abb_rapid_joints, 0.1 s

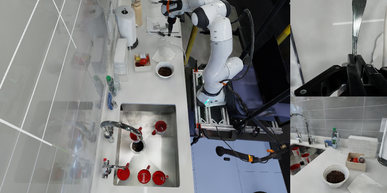R joints -61 35 -4 -98 10 121 -68, 288 -547 76, 1 22 -97, 5 97 23, 8. Camera 419 673 1262, 3 -45 -89, -100 -7 0
MoveAbsJ [-61.0,34.6,-3.9,-98.4,9.9,121.2,-68.3], vmax, fine, tool0;
g_MoveTo 7.7;

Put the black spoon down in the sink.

MoveAbsJ [-60.9,35.2,-4.0,-97.5,9.9,120.9,-67.8], vmax, fine, tool0;
g_MoveTo 0.0;
